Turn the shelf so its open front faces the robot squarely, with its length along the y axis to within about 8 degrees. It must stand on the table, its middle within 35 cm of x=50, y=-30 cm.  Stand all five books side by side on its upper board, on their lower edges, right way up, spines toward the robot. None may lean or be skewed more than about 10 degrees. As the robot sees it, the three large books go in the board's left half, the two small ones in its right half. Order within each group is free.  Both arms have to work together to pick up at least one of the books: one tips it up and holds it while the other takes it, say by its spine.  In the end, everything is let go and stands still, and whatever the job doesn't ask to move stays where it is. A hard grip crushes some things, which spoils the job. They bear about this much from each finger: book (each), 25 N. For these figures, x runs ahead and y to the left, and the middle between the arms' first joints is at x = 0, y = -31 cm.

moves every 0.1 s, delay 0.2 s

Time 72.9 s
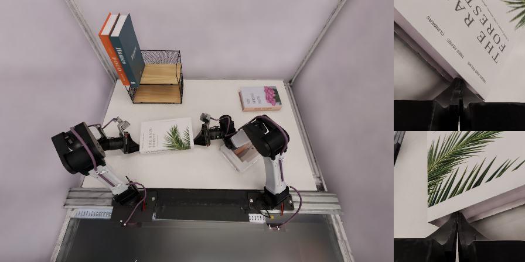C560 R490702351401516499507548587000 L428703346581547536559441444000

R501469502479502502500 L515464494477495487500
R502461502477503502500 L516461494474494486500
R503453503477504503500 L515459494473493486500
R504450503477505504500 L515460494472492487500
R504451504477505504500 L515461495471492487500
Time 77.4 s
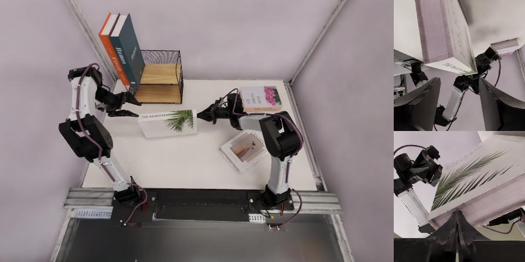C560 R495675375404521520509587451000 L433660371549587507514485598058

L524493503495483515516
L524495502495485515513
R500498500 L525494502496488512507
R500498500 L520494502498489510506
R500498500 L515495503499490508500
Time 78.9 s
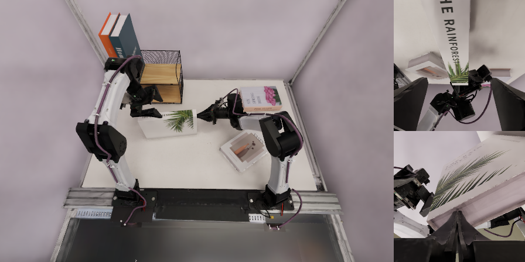C560 R495675374404521520509587451000 L456656370523597501495500600085

L499504505501497502500
L499504506501497502500
L500503505
L500503504
L501503503
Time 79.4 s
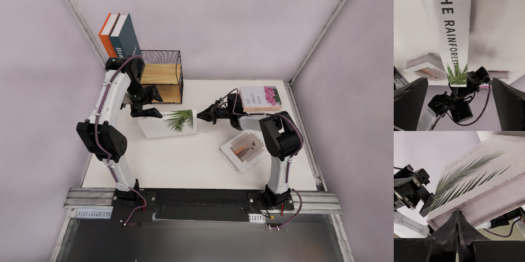C560 R495675374404521520509587451000 L456656370522598501493501600085

L501502502
L500502502
L500502500
L500502500
L500502499
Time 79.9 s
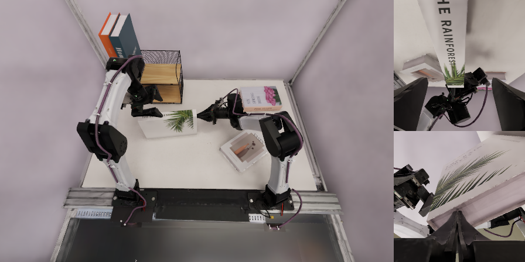C560 R495675374404521520509587451000 L456657371521598502492500600085

L500502499
L500502499
hold
hold
hold
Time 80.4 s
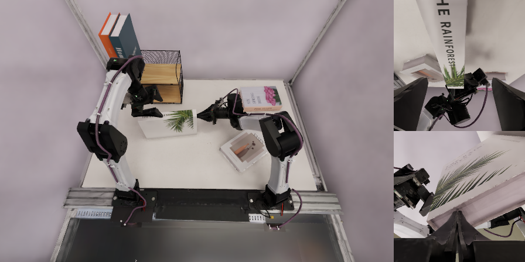C560 R495675374404521520509587451000 L456657371521598502492500600085

hold
L500510501503499500500
L500520502506498500500
L502528502506498499500
L503521504509499499500
L504513502508499499500
L503513496504500500500
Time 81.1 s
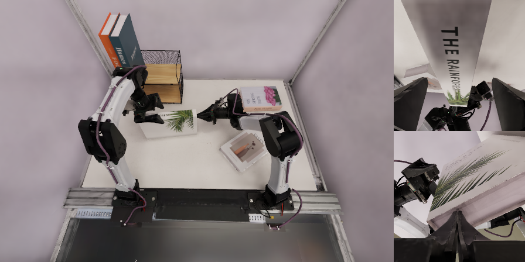C560 R495675374404521520509587451000 L456669369520598497491505599085

L502505497503499500493
L501496499504499500493
L500489502506499499486
L500488501505499499486
L500488500504499500486
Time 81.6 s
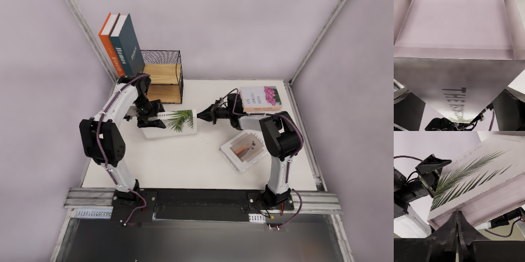C560 R496675374404521520509587451000 L457676368520598496492505600078

L500487500504499500486
L500488500504499500486
L500490500503499500486
L500495500502500500486
L500499500500500500486
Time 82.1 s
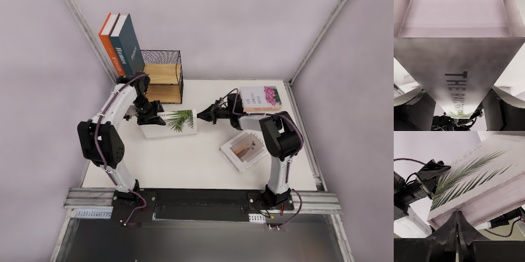C560 R495675374404521520509587451000 L457674368520598500491502600054

L500501501499500500486
L500501501499500500486
L500501501500500500486
L500501502500500500486
L500501502500500500486
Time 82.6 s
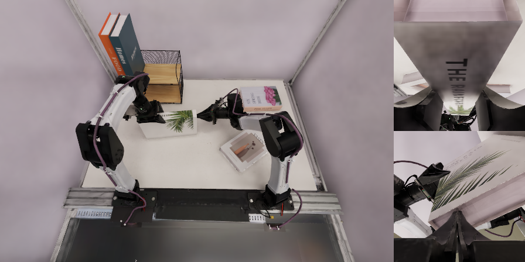C560 R495675374404521520509587451000 L457673368520598501491501600038

L500501502500500500493
L500501502500500500493
R511502497500498500500 L497496496498501501493
R522503494499496500500 L495492491496502503490
R534501493499496500500 L492480492498506506490
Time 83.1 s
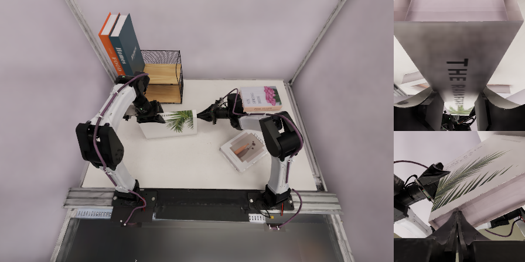C560 R496675374404521519509587451000 L457673368520598501491501600036

R542501492499497499500 L490472493501509509490
R544499494499499499500 L489470498507514511490
R543498496499501499500 L488472501511517513490
R529503496 L488477501513519514490
R515509493497500498500 L488477501516519515490
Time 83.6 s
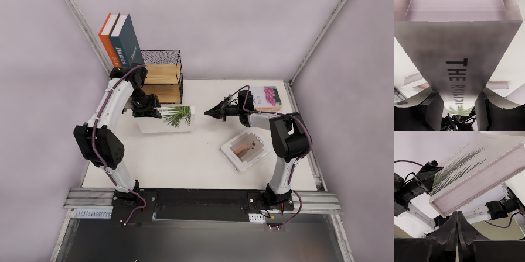C560 R509670376404519520507588453000 L454663369513599507496494600037

R503514490496498498500 L486476500518520516490
R500516490495498498500 L486471500521521516490
R499514490496498499500 L485468501522521517490
R499514490496498499500 L484470502522521517490
R499511492497498499500 L483473502520522518490
